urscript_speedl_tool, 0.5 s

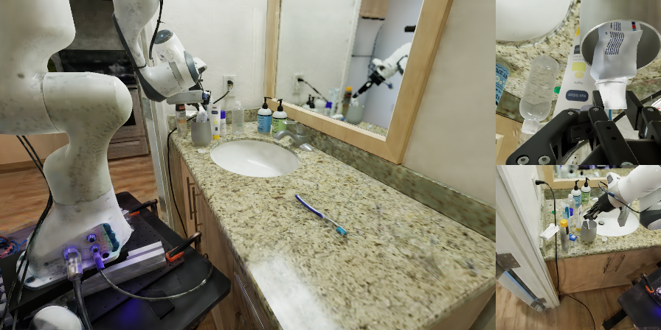R -195 233 1053, 19 76 62, -98 10 18, 29. Camera 392, 1 43 90, 100 -2 0

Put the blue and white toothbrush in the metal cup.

speedl(in_tool([-0.002, 0.000, 0.000, 0.01, 0.00, 0.00]), a=5)
rq_move(121)
